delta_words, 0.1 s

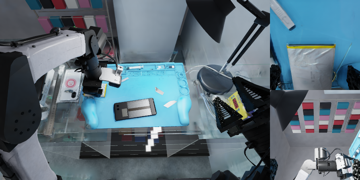R 215 323 170, -39 0 92, -2 100 -1, 94. L -151 531 311, -1 100 0, -7 -1 -100, 82. Camera 572, -1 87 49, 100 1 0

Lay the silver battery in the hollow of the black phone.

R right 0 tipaway 0 open 1 L left 1 down 12 away 2 ccw 1 close 1
